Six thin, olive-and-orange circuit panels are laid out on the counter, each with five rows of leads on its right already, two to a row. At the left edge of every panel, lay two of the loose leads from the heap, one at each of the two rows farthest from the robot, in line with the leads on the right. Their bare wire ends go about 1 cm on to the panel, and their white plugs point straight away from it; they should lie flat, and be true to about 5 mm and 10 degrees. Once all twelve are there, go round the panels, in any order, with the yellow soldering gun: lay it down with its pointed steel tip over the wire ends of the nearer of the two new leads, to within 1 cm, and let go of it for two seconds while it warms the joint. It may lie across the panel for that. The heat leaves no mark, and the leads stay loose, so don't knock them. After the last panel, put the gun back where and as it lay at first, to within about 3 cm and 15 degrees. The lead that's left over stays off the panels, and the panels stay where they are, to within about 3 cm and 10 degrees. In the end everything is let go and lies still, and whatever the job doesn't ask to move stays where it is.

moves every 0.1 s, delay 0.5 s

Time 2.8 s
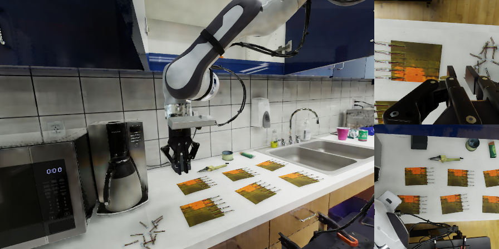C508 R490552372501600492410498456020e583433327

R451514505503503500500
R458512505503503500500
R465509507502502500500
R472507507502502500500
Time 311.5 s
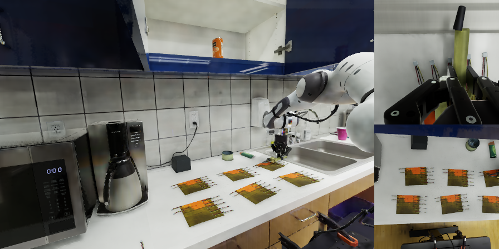C508 R651594498500600500538500408018e627486387

R505490442500506501490
R507490442500506501490
R508489443500507501490
R509490444500507500490
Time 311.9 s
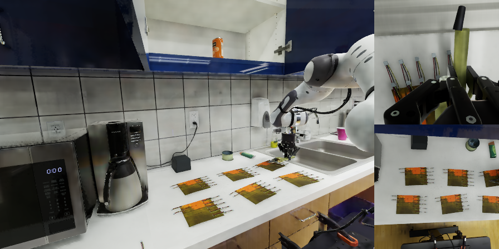C508 R655591486500600500534500406018e630473381

R508493448500506500490
R507495455501506500490
R505496463501505500490
R503500472501504500490
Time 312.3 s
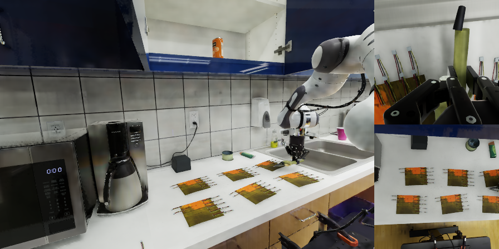C508 R658592471500600499530499405018e631463374

R502502480501504500490
R502503487501504500490
R502503491501503500490
R503501494501503500490
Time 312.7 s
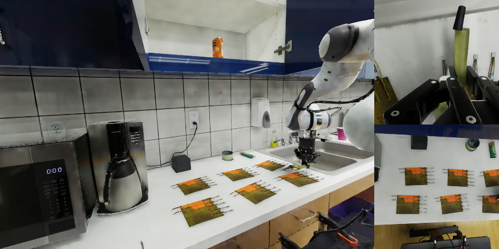C508 R662592457500600499525499403018e631456368

R503501497
R503502500
R503504501
R503504502
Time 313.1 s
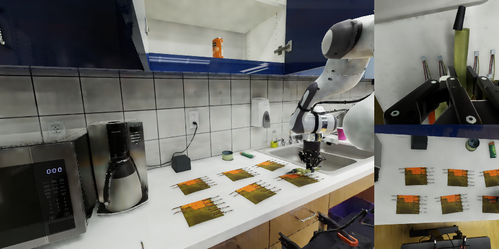C508 R662595450500600499523499403018e632454366

R503504503
R503502504
R504501504
R504500504
